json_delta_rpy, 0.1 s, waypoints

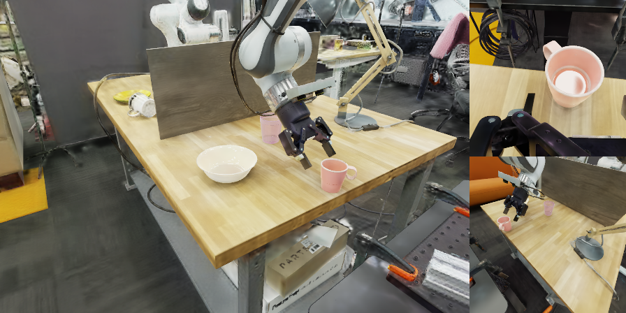R 403 21 61, -73 -4 -69, -5 100 -1, 87. Camera 13 547 421, 72 -50 -48, -58 -82 -2

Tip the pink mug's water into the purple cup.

{"arm": {"position": {"x": -28.1, "y": -4.1, "z": -24.7}, "rotation": {"roll": 0.3, "pitch": -1.7, "yaw": -0.4}}}
